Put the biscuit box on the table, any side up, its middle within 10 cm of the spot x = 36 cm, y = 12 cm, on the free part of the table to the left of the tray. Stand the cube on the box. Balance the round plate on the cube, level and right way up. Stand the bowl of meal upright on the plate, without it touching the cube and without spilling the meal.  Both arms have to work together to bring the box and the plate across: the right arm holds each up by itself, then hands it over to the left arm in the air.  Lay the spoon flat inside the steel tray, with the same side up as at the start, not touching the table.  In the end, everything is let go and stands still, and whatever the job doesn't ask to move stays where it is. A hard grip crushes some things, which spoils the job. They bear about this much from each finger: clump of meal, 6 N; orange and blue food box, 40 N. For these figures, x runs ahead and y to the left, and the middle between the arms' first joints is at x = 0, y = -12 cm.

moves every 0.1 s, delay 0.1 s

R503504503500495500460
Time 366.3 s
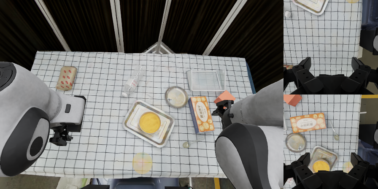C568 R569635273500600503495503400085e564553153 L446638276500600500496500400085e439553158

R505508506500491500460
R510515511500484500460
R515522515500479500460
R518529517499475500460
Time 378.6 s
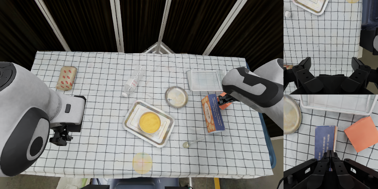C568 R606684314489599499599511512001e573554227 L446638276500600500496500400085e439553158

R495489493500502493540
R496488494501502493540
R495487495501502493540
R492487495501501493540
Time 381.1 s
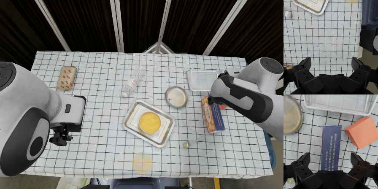C568 R602681313500600500599500511085e570551222 L446638276500600500496500400085e439553158

R501500503
R501499503
R500499502
hold
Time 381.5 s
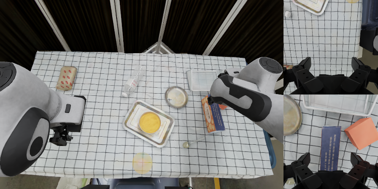C568 R602682314501600500599499511085e570552223 L446638276500600500496500400085e439553158

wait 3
R500508498500503501500
R500515497500506501500
R500515497500506501500
R499518498501505501500
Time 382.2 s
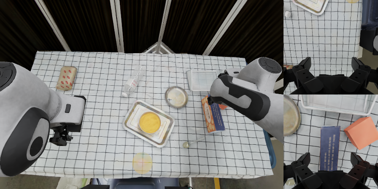C568 R603683313501600499600499509085e570552224 L446638276500600500496500400085e439553158

R498518499501504501500
R497517499502504502500
R496515499502504502500
R496513499502503503500
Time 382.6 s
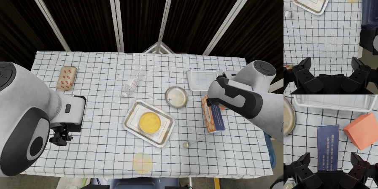C568 R603688313502600498600498507085e569554227 L446638276500600500496500400085e439553158

R496511499502503503500
R495511499502502503500
R496511500502502502500
R496509500503501502500
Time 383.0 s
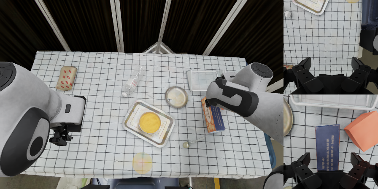C568 R603691313502600497600498505085e569555229 L446638276500600500496500400085e439553158

R496506500503501502500
R496504500503501503500
R496502499502501503500
R496501499502501503500
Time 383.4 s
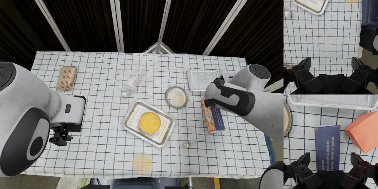C568 R603693313502600498600498505085e569555230 L446638276500600500496500400085e439553158

R496501499502501502460
R497501499502500502460
R498501498501499501460
R498500497501499501460
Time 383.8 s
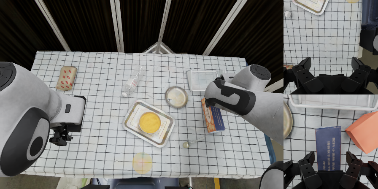C568 R603693313501600499600499503059e569555230 L446638276500600500496500400085e439553158

R499499497500499501460
R500499498500500500460
R499499498500500500460
R499499498500500500460
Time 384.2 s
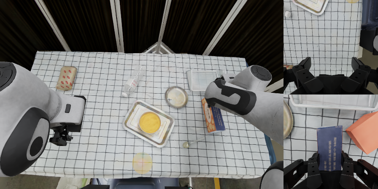C568 R603693313500600500600500504040e570555230 L446638276500600500496500400085e439553158

R499499498500500500460
R499499497
R499499498
R499500498
R499500498
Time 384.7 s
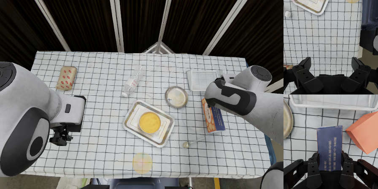C568 R603693313500600500600500504040e570555230 L446638276500600500496500400085e439553158

R499500498
R499500498
R499500498
R499500498
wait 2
R499486499 L502501502500500499500
R500472500 L504503504500500497500
R499457500 L507504505500500496500
R501445502 L509505507500500495500
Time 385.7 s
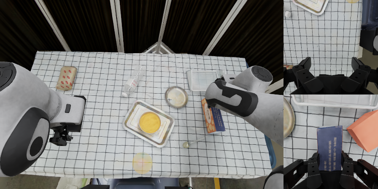C568 R602691312499600499600501504040e570554228 L446638276500600500496500400085e439553158

R502437503 L511507509500500493500
R504447503 L510507508499500494500
R497451502500506498490 L512510510499501493500
R489455501500511498490 L515511512499501492500
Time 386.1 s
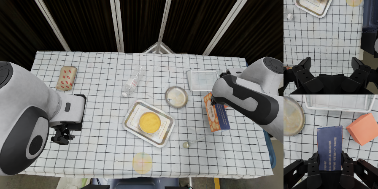C568 R600678312498600500600502505040e570550218 L447639277503600501498501400085e439552159

R483458501499513497490 L516511514499501491500
R471468501500517497490 L518513515499501490500
R463477500500520497490 L518513517499501489500
R467485499500518498490 L516511516499501490500
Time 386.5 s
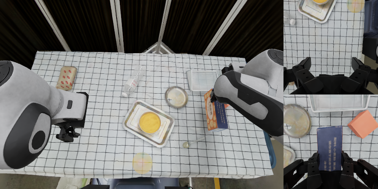C568 R594669311498600500600502492040e570547211 L451641280510599501498502400085e438551162

R465491497499519498490 L516511516499501490500
R464492497499521498490 L518511517499501489500
R471491498500518497490 L516509516499501490500
R467490499500519497490 L517510517499502490500
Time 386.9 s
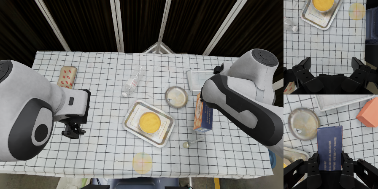C568 R581668310497600499596502473040e569547208 L455644282519598501499502400085e436549166

R464489499501521497490 L517510519499502490500
R470489500501519497490 L516509518499501491500
R466489500501519497490 L516510518499501491500
R464490500501521497490 L517511519499501490500
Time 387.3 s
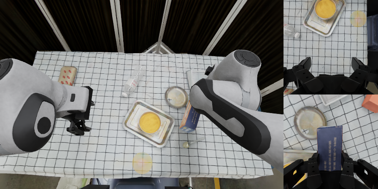C568 R570668308498600498589501455040e567546207 L459646285527596501499501400085e435548171

R470490501501519497490 L515509517499501491500
R467490501501520497490 L516510518499501491500
R464490501502521498490 L517511519499501490500
R470490502502518498490 L515510518500501491500
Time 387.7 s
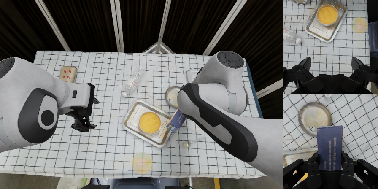C568 R558668307498600498579500439040e565546206 L463648288534594500499501400085e435547176

R465490501502519498490 L515511519500501491500
R462491502502521498490 L516511519500501491500
R467491503502519498490 L515510518500501492500
R463491503502520498490 L515511519500501491500
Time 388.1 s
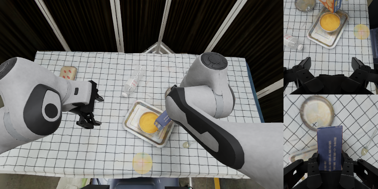C568 R547668305499600498566499425040e564546205 L467650291542591500499501400085e434546181

R461491503502521498490 L516512520500501490500
R467491505502519499490 L514511518500501492500
R463491505502520499490 L514512519500501492500
R459492507502522499490 L516512520500500491500
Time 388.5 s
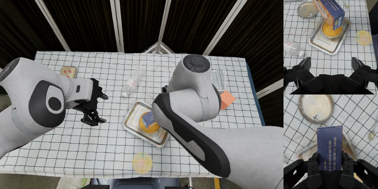C568 R536668303499600498551499414040e562546205 L471652294549587500499500400085e435545187

R464492509502519499490 L514510518500500492500
R458492510502520499490 L514511519500500492500
R456492511502521499490 L514512519500501492500
R460493513502519499490 L512510517500501493500
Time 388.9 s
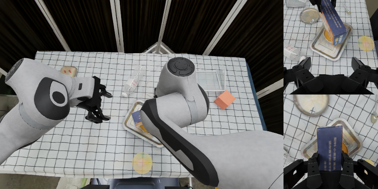C568 R526668301499600498534499406040e560546204 L475654297556583500500500400085e436545193

R461495514501518499490 L511510516500501494500
R464497515501517499490 L509509514500501495500
R468498516501515499490 L508507512500501495500
R471498516500513499490 L507506510500501496500
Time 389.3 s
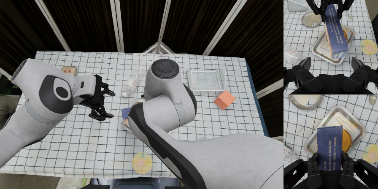C568 R516667299499600499517500402040e558546205 L477656300560580500500500400085e437545198

R475498516500511499490 L507505509500501496500
R478497516500510499490 L506504508500501496500
R481496515501508499490 L506504508500501496500
R482496515501508499490 L505504507500501497500
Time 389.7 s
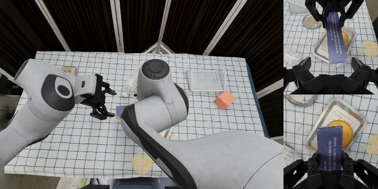C568 R511668299499600499508499400040e557547207 L478657301562579500500500400085e437545200

R482496515501507499490 L505504507500501497500
R482496515501507499490 L506503507500501497500
R482496515500506499490 L506503507500501497500
R485496516500505499490 L505503506500501497500
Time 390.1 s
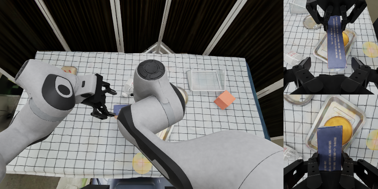C568 R508667299499600500503500400040e556547207 L479657302562578500500500400085e437545200

R488496516500504499490 L504504506500501497500
R490496515500503499490 L504504506
R492496515 L503503505
R492496514 L503503505
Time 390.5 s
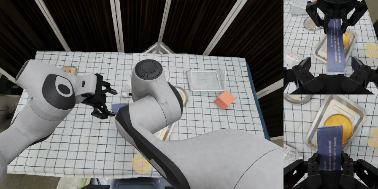C568 R506668299499600500501500400040e556547208 L479657302563577501500501400085e438545201

R492496515 L502502504
R492496514 L501501502
R494496513 L501500501
R497497510
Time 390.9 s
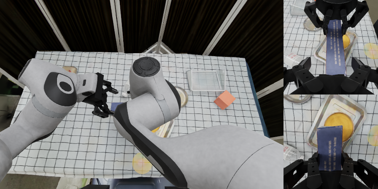C568 R505667301499600499499499400040e555548210 L480658303564577500499500400085e438545204

R500497506 L500498499
R503498502 L500498498
R503498499 L500499498
R502499497 L500499498
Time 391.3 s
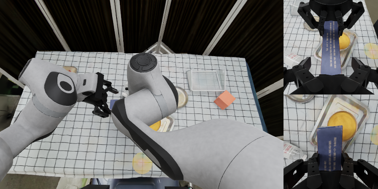C568 R504667304500600499499499400040e554548212 L480658304564577500499500400085e438545204

R501499497 L500499498
R501499497 L500499498
R501499497 L500499498
R502499497 L500499498
R502499497 L500499498
R502499497 L500499498
R502499497 L500499498
R502499497 L507508499
R502498498 L513516500
R501498498 L514520500
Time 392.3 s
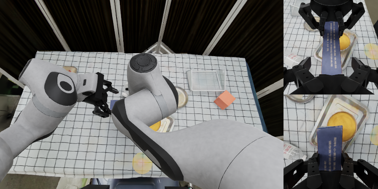C568 R504667303500600499499499400040e554548211 L481658304565576500500500400085e439545204

R501498499 L514525502
L512527504
L511526505500500503500
L509524506500500503500
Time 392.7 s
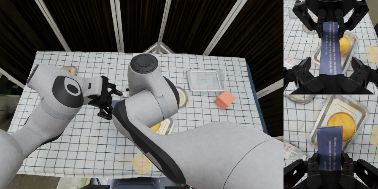C568 R505666303500600500499500400040e555548210 L485662302566575500499500400085e440545206

L508521506500500503500
R499501501 L506517506500500503500
R499501502 L505516506
R499501502 L506515507
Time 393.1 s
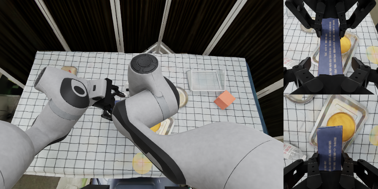C568 R505666303500600500499500400040e555548210 L487665302566575499499500400085e441546209

R499501502 L507516507
R499501502 L506516507
R499501502 L505515507
R499501502 L503513507
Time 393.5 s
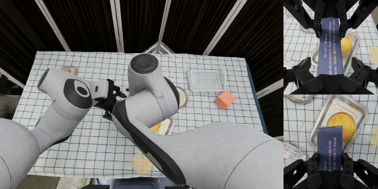C568 R505666303500600500499500400040e555548210 L489667302566575499499500400085e442546210

R499501502 L502511507
R499501502 L501509507
R499501502 L501509507501500503460
R499501502 L501508507500500502460
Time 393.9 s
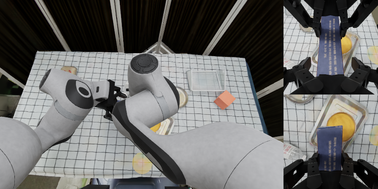C568 R505666303500600500499500400040e555548210 L489668302565576500500500400085e442546211

R499501502 L501506506500500501460
R499501502 L501503505500500500460
L499501503500500500460
R498501499 L498499503500500500460
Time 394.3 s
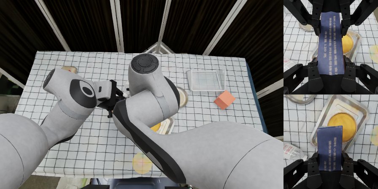C568 R505666303500600500498500400040e555548210 L490670303564577499499500400043e444547212

R497500498 L498499502500500500460
R497500498 L498499501500500500460
R498500498 L498499501500500500460
R498500498 L498499501
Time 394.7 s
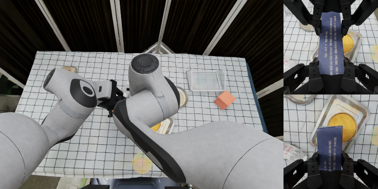C568 R505667304500600500498500400040e555548211 L490670304564577499499500400040e444547213

R498500498 L498499501
R498500498 L499499501
R498500498
R499500498
R499500497
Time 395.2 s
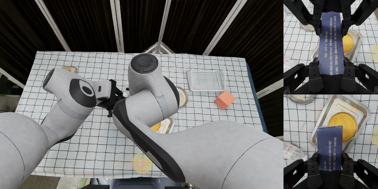C568 R505667304500600500498500400040e554548211 L489670304564576499499500400040e444547213

R500500497
R500500497
R500500497
R500500497
R500500497
R500500497
R500500497
R500500497
R500500498
R499500498
R499500498
R499500498500500500540
R499500498500500500540
R499500498500500500540
R500500499500500500537
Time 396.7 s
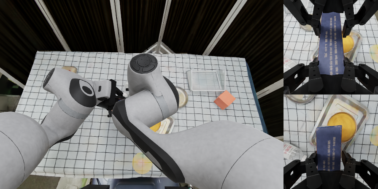C568 R504667303500600499499499400055e554548211 L489670304564576500499500400040e444547213

R502499503501501501524 L500500496
R504499505501502501512 L499502493
R504499506 L499502492
R505499506 L499502492
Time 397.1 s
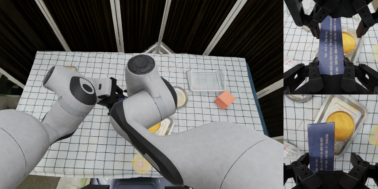C568 R503667302501600499500499400085e554548211 L490669306564577500499501400040e444547214

R504499505 L499501492
R502499504 L499500494
R500499503 L500499495
R499499501 L500497497
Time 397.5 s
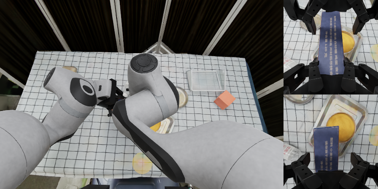C568 R505667303500600499499499400085e554548211 L489670304564577499499500400040e444547214

L500496498
R506488500 L500496499
R514477500 L500496499
R528475501500498500500 L493498496
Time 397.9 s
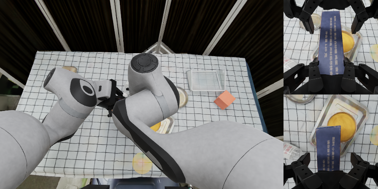C568 R505666304500600500498500400085e555548210 L489671304564577499499500400040e444547214

R541477502499495499500 L486500493
R549483502499494499500 L479503491
R552495501498493499500 L470505488
R552506500498492499500 L463507485
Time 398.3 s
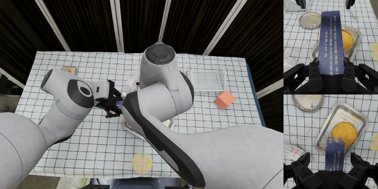C568 R515659307499600502502502400085e558546206 L486671303564577499500499400040e443547213

R550512499498491499500 L458508483
R536512498498493499500 L467506486
R535512500499493499500 L467506486502502499490
R536512502500492500500 L467507486502502499490
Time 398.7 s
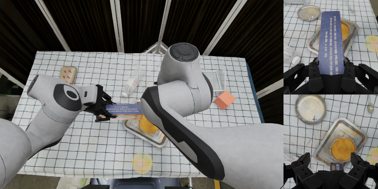C568 R529660308500600500509500400085e561546205 L475674299563577499501498400040e440546211

R542513505500491500500 L463508485503502499490
R535511504500493500500 L470506488503502498490
R537512504500493500500 L468506487503502498490
R537513505500492499500 L466506486502503498490
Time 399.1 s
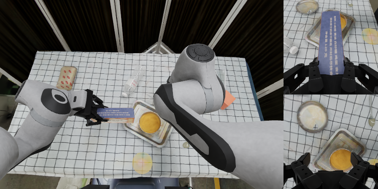C568 R540663309499600500517500401085e563546205 L466676295563577499501498400040e438546210

R541516506500491499500 L462507485502503499490
R533514505500493499500 L469506488502502499490
R536516507499493499500 L468508488503502499490
R538518509499492499500 L467509487503502499490
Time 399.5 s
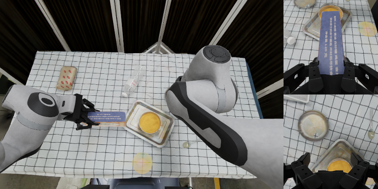C568 R551664310499600501524501403085e564546206 L456678292563577499501498400040e436546210

R543520511499491499500 L463512485503502499490
R534519510499493499500 L469510489502502499490
R536519510499493499500 L473518491502502499490
R536519511499492499500 L478526493501503499490
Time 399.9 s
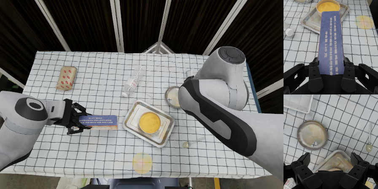C568 R562667312499600501531501405085e566546208 L447680288564577500502499400040e435546210

R541519513499491499500 L479535494501503499490
R533517512499493499500 L483533496
R536517514499493499500 L487532500
R537517516499493499500 L491529505
